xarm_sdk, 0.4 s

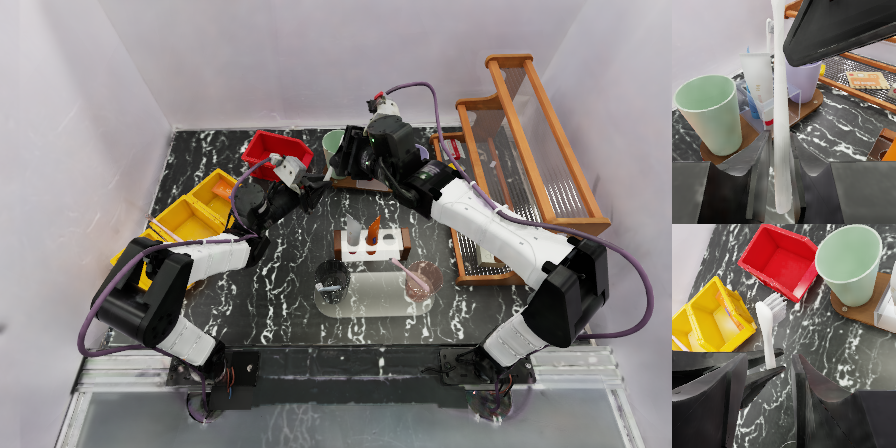R 380 9 274, 79 48 -39, 29 -84 -45, 35. L 373 47 209, 63 -77 9, -77 -64 0, 10. Camera -123 11 849, 51 2 -86, 0 -100 -2
right.set_servo_cartesian([380.2, 8.9, 274.2, -130.7, -53.6, -23.9])
right.set_gripper_position(330)
left.set_servo_cartesian([372.6, 47.3, 209.0, -2.4, -84.7, 132.1])
left.set_gripper_position(98)

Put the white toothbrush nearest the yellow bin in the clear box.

right.set_servo_cartesian([393.7, 15.0, 275.6, -128.7, -54.1, -25.4])
right.set_gripper_position(320)
left.set_servo_cartesian([373.3, 48.2, 207.0, 0.5, -85.1, 129.5])
left.set_gripper_position(0)
